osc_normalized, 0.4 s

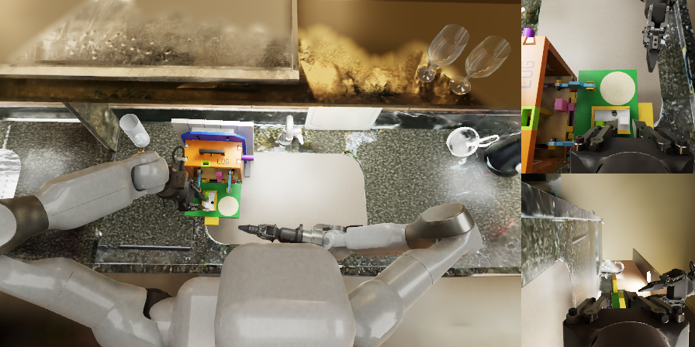R 261 42 99, 16 99 0, 0 0 100, 20. L 320 156 161, -1 -37 -93, -100 4 -1, 23. Camera 50 -5 1217, 33 -1 -94, 1 -100 1

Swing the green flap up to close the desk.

[0.000, 0.000, 0.000, 0.000, 0.000, 0.000, 0.56, 0.002, 0.029, 0.123, 0.000, -0.002, 0.000, 0.50]
